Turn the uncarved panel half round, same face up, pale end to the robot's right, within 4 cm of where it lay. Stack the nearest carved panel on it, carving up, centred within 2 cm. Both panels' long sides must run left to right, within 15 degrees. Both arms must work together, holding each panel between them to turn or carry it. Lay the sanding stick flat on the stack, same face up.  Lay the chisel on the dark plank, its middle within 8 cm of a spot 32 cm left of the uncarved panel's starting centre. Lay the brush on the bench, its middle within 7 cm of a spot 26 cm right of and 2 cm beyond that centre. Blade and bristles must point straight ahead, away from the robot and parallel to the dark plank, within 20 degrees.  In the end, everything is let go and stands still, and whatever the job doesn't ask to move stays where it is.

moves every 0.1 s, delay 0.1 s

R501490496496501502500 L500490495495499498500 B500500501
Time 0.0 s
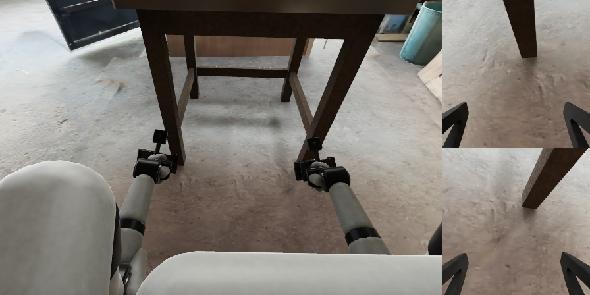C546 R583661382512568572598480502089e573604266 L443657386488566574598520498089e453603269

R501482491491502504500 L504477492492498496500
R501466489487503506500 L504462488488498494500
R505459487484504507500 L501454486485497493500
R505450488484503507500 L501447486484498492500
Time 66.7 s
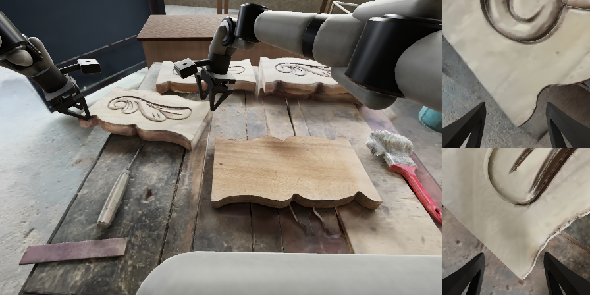C546 R490594381475596485449500586057e547527310 L406596373521597515560500420056e429516286

R499509501 L501507500
R499511500 L501508500501499500500
R500510500 L501508499
R500509501 L502508499
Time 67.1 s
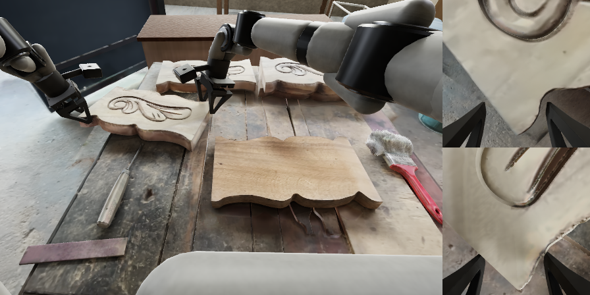C546 R490596381475596485448500586057e545528310 L407598373521597516561500420056e428517287

R501507501 L500506498
R500504500500500501460 L500504499500500500460
R500502500500500501460 L500501499500500500460
R501502500500500501460 L500501499500500499460
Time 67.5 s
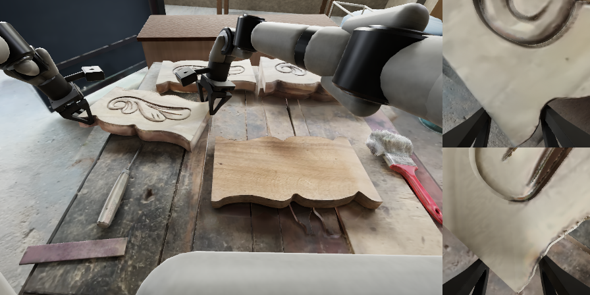C546 R490598382475596485448500586047e545529310 L407600373520597516561500421045e428518287

R500501500500500501460 L500501499500500500460
R499501500500500501460e497499500 L500501499500500500460
R498501500e496499499
hold
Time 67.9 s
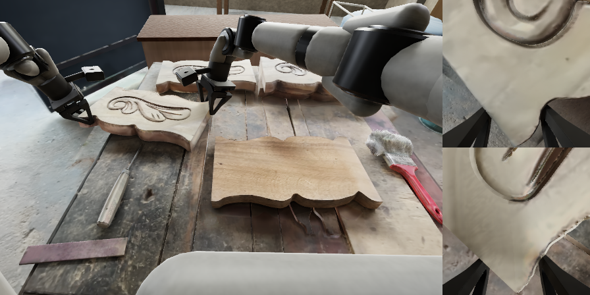C546 R490598382474595485448499585047e545529310 L407600373520597516561500421045e428518287

hold
hold
R496495499 L503495500
R493489499 L507490500
R496477498 L509477500
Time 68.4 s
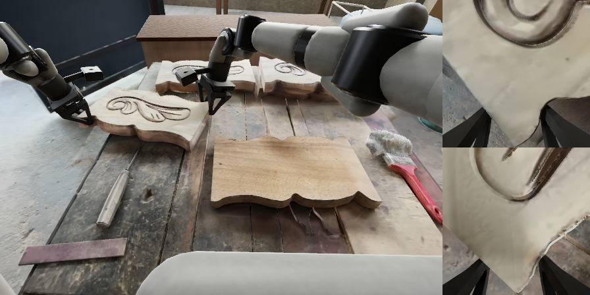C546 R490598382474595485448499585046e545528310 L407600372520597516562500421045e428517286

R499466498 L510466501
R504455499 L513455502
R508451500 L516451501503500499490
R519466495501498500490 L527466494
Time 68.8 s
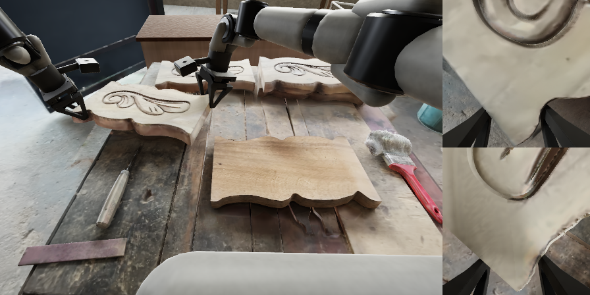C547 R494587377476596484448501585046e551524306 L411589367519597515563499422045e429512278

R526480491500497500490 L535480489502499499490
R529489489 L539487487
R529490489501498501490 L538487487502499499490
R528487491502497502490 L538484489504499499490
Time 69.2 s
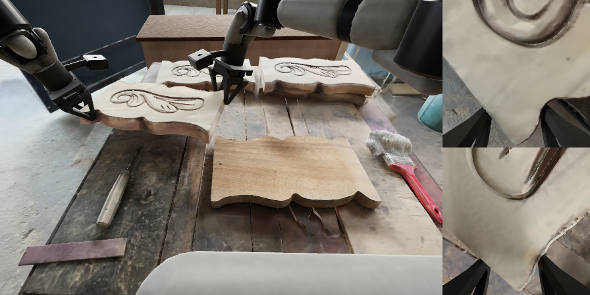C546 R503585375477596482445503584045e560519307 L420588361519597513566497425044e427506274

R529487491502497502490 L539485488503499499490
R516489495501498502490 L525486495
R515490494502498501490 L525487495503500500490e496495489
R520489492502497501490 L530488491503499500490e495495486
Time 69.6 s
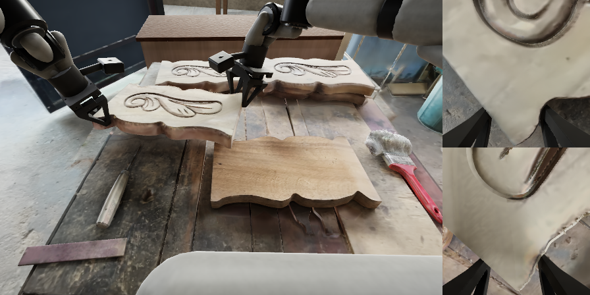C547 R513586369477596482444502583045e571518300 L431588353518597514567498426044e427504267

R527489489501496502490 L540489487503499499490
R517488495501498502490 L527488496503500499490
R515488494501498502490 L526487495503500499490
R519489490502497501490 L529488490503499500490
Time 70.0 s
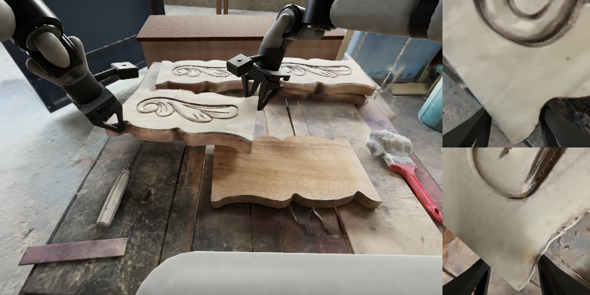C546 R523584367478596481440502580044e578514299 L441587348518597515571498429044e425501265

R526490488501496501490 L539489485503499499490
R516490494 L526488495503500499490
R515490494 L526488495
R520490489501497501490 L531489490502499500490
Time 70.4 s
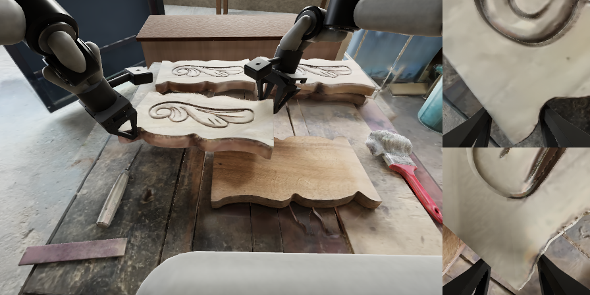C546 R530584364478596480439502579044e583513296 L448587344517597516572498431044e424501263

R526490487501496502490 L541490485
R515489493501497502490 L527489494503501499490
R514490493501497502490 L525490494503500499490
R519490490501497501490 L531491489503499499490
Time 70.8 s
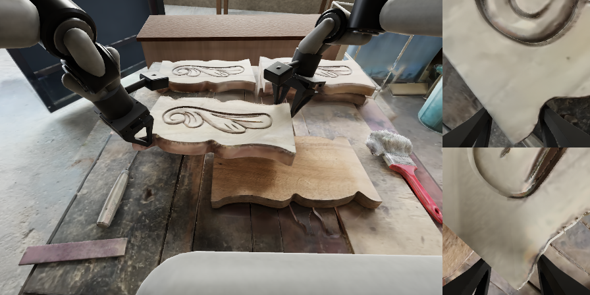C546 R540584359478595479436502577044e589511291 L459586337516597517575499434043e425500262

R526491487501496501490 L541491484502499499490
R515490493 L527490493
R516490493501497501490 L528490493e500500503
R519491490501496501490 L532491489503500499490e501499503
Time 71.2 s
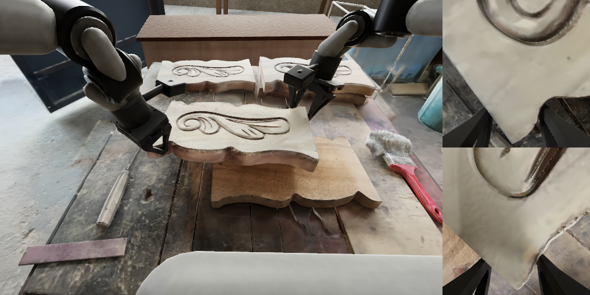C546 R548584356478595479434502575043e593510287 L467586332515597517577499436043e425499262

R526491487501496501490 L542492484502500498490
R516491492 L529492493
R516491492501497500490 L528491494503500499490
R519491490501496501490e505491488 L533492489503499499490
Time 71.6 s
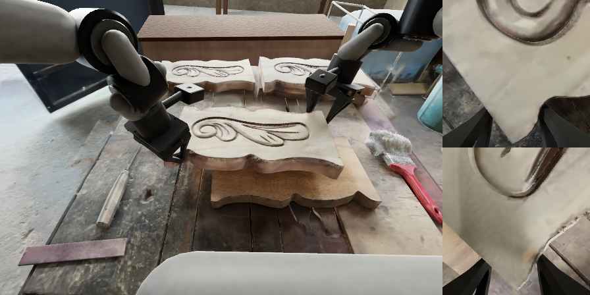C546 R558584352479595478431502573043e597509282 L478586324515597517579499439042e428498264

R526491487501496501490 L542492484502500498490e520483505
R514489494 L529491494503501499490e520481501
R514489495502498501490 L529488497505501500490
R518490493502497501490 L533490493505500499490
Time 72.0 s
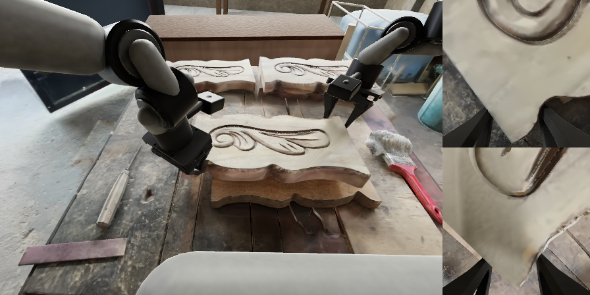C546 R566584348480595477430502571042e599508279 L487586319514598517580499440042e433494265

R521491490501496501490 L539491489504500498490
R514492493501497502490 L530489494504501499490e531476495
R508499495 L523496499504501499490e525483500
R504505496 L519502501504502499490
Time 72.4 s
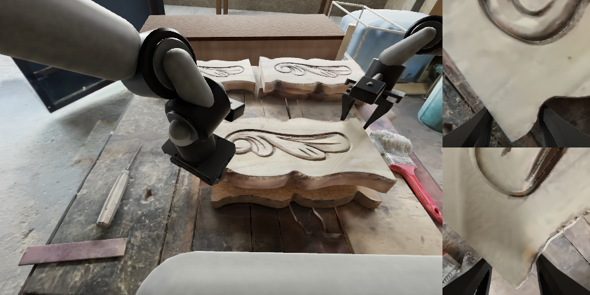C546 R574583345481596478428502569042e601508276 L495586314514597518582499442042e441488265

R503506497 L517505501503502499490
R500504498 L515503501503502499490
R498503500 L511502502503501499490e516491500
R497502501 L508500504503502499490e515491497
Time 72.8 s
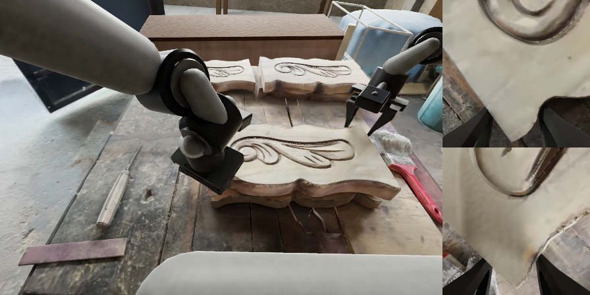C546 R576588343481595477428502569042e602510276 L498591312514597518582499443042e446486267

R497502502 L506499505503502499490
R498501504 L506500505503502498490
R499501504 L506501504503502498490
R500501503 L505501504503502498490
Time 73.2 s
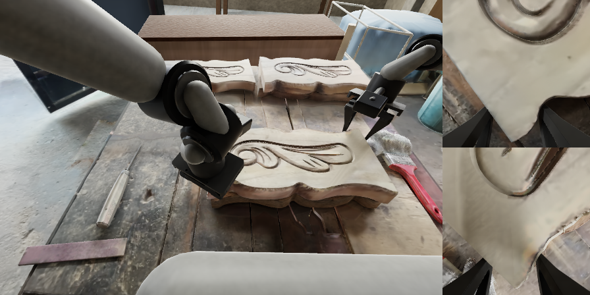C546 R576590344480595477427502569041e601510276 L498592312514597519582500443042e448485267

R499498503e496497503 L505499504502502499490
R498498503e496497503 L505498504
R496497503 L505499503
R497497502 L505499502
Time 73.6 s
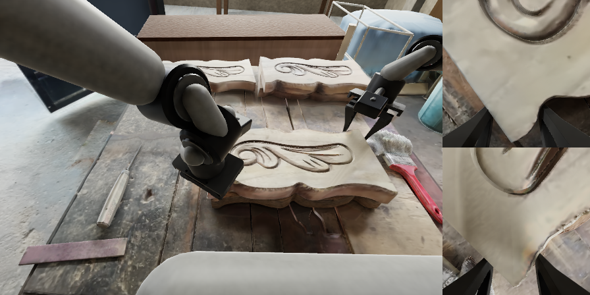C546 R577590344480595478427501568040e601510277 L498593312514597520582500443041e448485267

R496497502 L505499502
R497497502 L505499502
R497498502 L505499502
R497498502 L505499502
R497498502 L505499502
R497498501 L505499502
R497498501 L505499502
R497498501 L505499502
R497498501 L505499502
R499498502 L503499501
R502498502 L500499500
R501498501500499501515 L501498501502502499515
R501498501500499500515 L502497502502501499515
R501498500500500500514 L503498501501501499514
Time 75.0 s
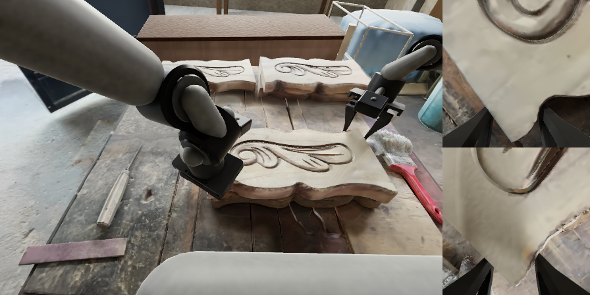C546 R576589345479595478426500567051e601510277 L498593312515597520581500442052e448485267

R504499499 L502498501
R505499499 L502497501
R505499499 L502497502
R504499499 L502498501
R503496499 L500484500
R503492500 L499469499
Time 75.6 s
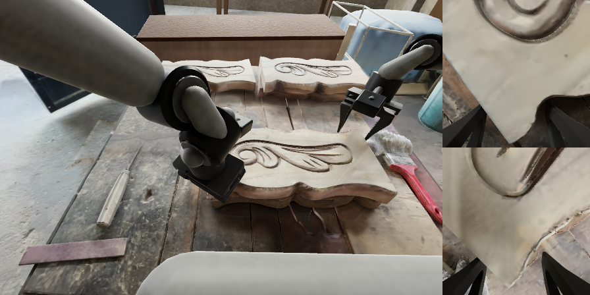C546 R575589345479595478426500567053e600510277 L498592312515597520581499441054e448484265

R503488500 L495460500499501502500
R503486500 L493460500497501503500
R503486501 L491466501496501503500
R504483502 L486468504493502505500e511491487
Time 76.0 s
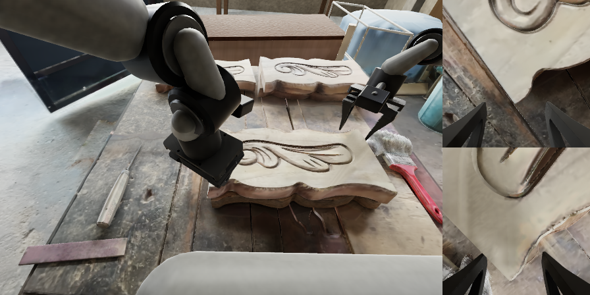C546 R576586345479595477426500567053e600509277 L495578311512598516579500439054e447482256

R504481502 L480470504488504508500e517491496
R504485502 L485478505492503508500
R505485501 L483484502493505508500
R506485500 L474485499491508509500
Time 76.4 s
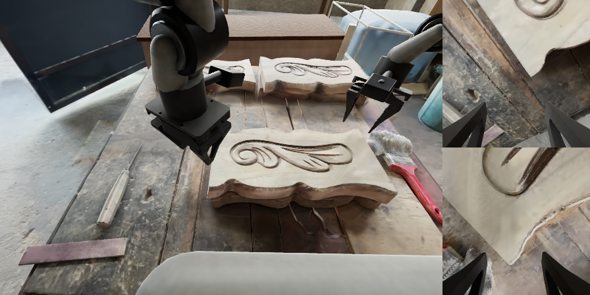C546 R576581345479595477426500567053e600508276 L488569312503600503576500435054e449480255

R506485501 L476485502492506506500
R508486501e495492498 L473494498495506503500
R511489500e494492499 L468500496497509502500e473511494
R513488500 L462502493496510502500e468514488
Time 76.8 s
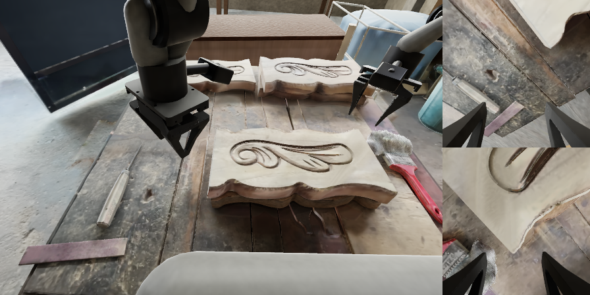C546 R579576346478595479427499568053e600506275 L477565313495600496567501426054e443483256

R505492500 L476500495497506501500
R508495499 L477503495500505499500
R513496499 L470507493501509499500
R516497498 L464509491500510498500
